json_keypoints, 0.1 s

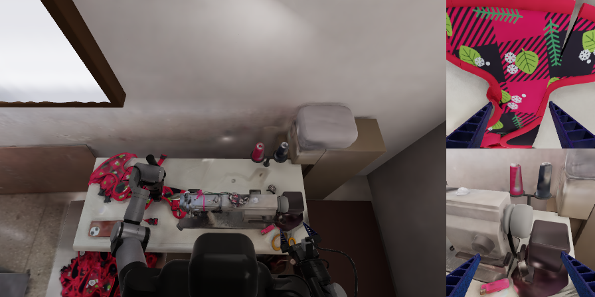R 238 -318 200, 92 25 -30, 26 -96 0, 103. L 441 317 45, 0 8 -100, 100 -1 0, 77. Camera 64 -34 1297, 45 2 -89, 1 -100 -1
{"right": {"points": [128.1, -348.0, 236.2, 222.1, -258.1, 200.6, 254.8, -377.1, 200.1]}, "left": {"points": [441.0, 307.3, 164.7, 489.2, 316.4, 44.9, 392.2, 317.2, 45.3]}}

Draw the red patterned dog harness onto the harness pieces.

{"left": {"points": [446.2, 329.3, 184.7, 475.3, 348.2, 66.3, 418.1, 348.7, 66.1]}}
